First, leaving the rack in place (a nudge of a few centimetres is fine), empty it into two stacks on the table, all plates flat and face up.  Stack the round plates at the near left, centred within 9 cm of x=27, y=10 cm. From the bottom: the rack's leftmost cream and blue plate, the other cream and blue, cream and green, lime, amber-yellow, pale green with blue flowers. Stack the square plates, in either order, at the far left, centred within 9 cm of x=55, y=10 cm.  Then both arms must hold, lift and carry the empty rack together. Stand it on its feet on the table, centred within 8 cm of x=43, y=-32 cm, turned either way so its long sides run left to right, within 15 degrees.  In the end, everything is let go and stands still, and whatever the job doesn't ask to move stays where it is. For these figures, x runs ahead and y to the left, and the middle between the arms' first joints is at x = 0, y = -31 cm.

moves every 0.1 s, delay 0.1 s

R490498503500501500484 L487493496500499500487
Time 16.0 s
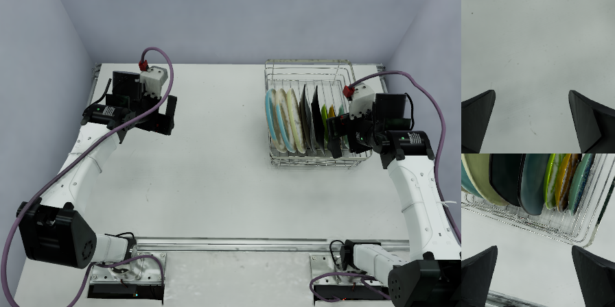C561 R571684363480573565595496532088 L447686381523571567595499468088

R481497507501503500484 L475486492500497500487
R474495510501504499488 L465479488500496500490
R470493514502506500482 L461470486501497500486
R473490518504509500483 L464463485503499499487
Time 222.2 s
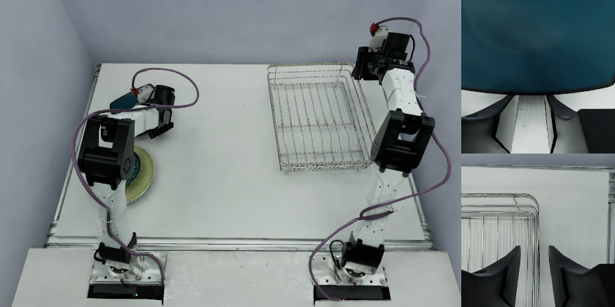C561 R604706445491563577600506506032 L432738406463579548580501560030

R498497500
R499497500 L501501498
R500497500 L501501498
R500497500
R500497500
R500497500
R500497500 L500501498
R500497500
R500497500
R500497500 L507498495
R500497500 L513496491
R500497500 L529483483500504500500
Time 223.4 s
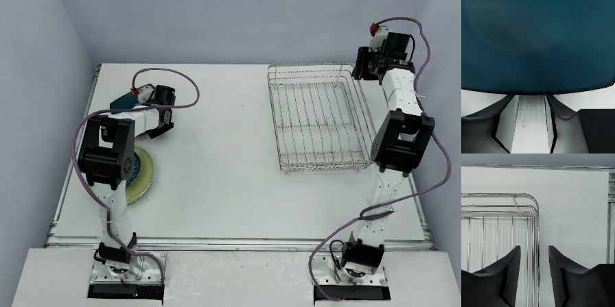C561 R604706445491563577600506506032 L432738406462579549580501560030

R500498500 L543471476502507501500
R500498500 L554465473502509501500
R500498500 L554461477504509500500
R500498500 L545462482504506500500
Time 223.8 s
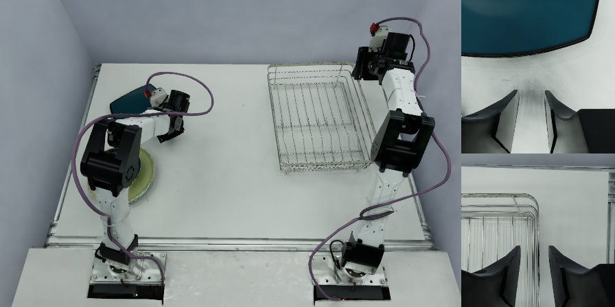C561 R604706445491563577600506506032 L447732400464576554585503552030

R500498500 L539469481503505500500
R500498500 L538472480502504501500
R500498500 L540471481503505501500
L545468482504505500500
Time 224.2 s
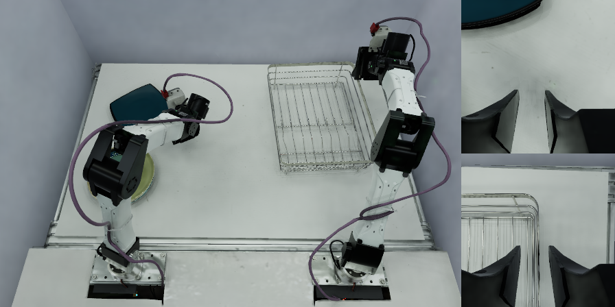C561 R604706445491563577600506506032 L456729395465574557588505547030

L545465486506505500500
L545463488506505499500
L544464487506505499505
L543466486505505500505
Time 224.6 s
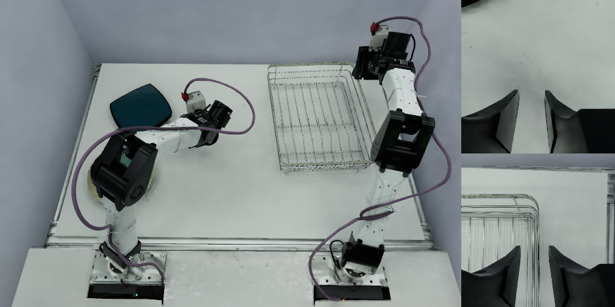C561 R604706445491562578600506506032 L472723390468571563592506539031

L542468485505505500500
L542470484504505501500
L541474483503504501500
L541478482502504502500
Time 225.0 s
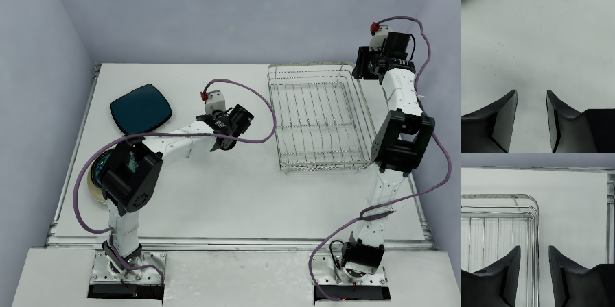C561 R604706445491562578600506506032 L484716387472566569594505533034

L540482482501505503500
L538485480500505504500
L538484480500505505500
L538482481501505504500
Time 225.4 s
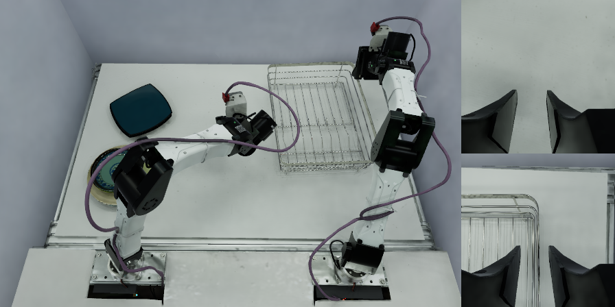C561 R604706445491562578600506506032 L500711382477563574596505526034

L538482481501505505500
L536482480501505505500
L537483481501505505500
L536485480501506505500
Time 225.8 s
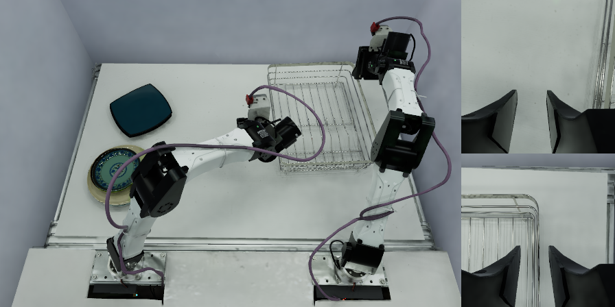C561 R604706445491562578600506506032 L514706378480559578598507519034

L533487481501505506500
L522490484500504505500
L517493488500504505500
L513496490500504505500
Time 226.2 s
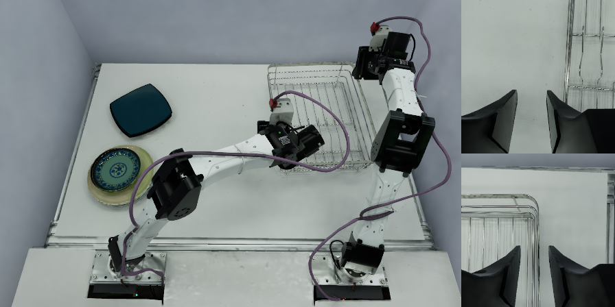C561 R604706445491562578600506506032 L524704375484557581599509514034

L515496492501504505500
L515496493501504505500
L513497491500505505500
L510496491499504505500
